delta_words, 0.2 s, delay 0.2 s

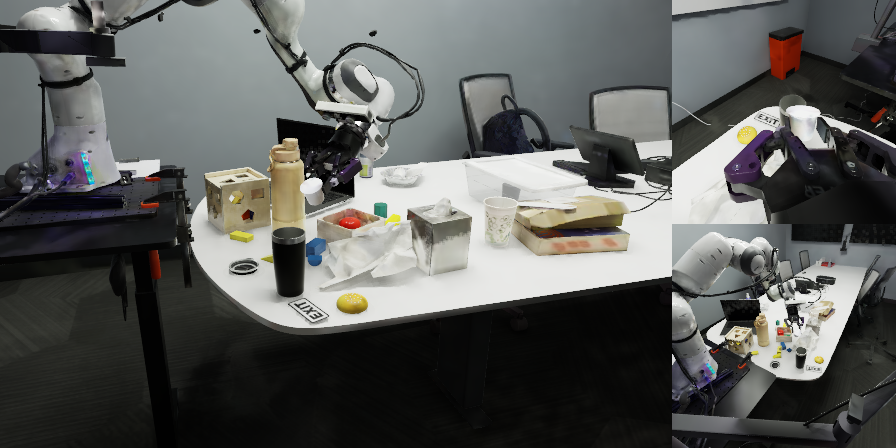R -43 348 1159, -47 52 -72, -84 -1 54, 45. Camera 559, 0 35 94, 100 0 0

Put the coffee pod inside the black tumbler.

R left 44 down 16 near 82 tipnear 8 tipleft 4 close 39
